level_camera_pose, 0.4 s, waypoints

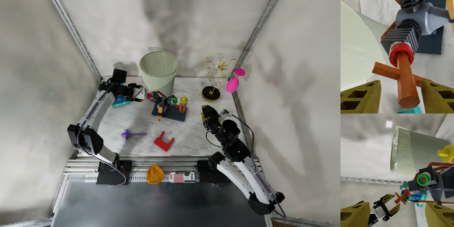R 184 622 391, -41 13 90, 21 98 -4, 54. L -155 691 543, 55 72 42, -11 56 -82, 40. Camera 952, 2 86 51, 100 -2 0
R546655348459513590521598496054 L461673386555572542489556418040

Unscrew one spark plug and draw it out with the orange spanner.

R546656348459513590521598496055 L461673386556572541561498421040
